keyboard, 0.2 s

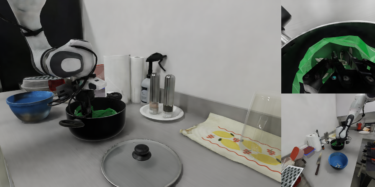R -220 343 667, -1 100 0, -46 0 89, 27. Camera 368, 1 29 96, 100 -2 0

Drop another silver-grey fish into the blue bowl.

> f2 x1
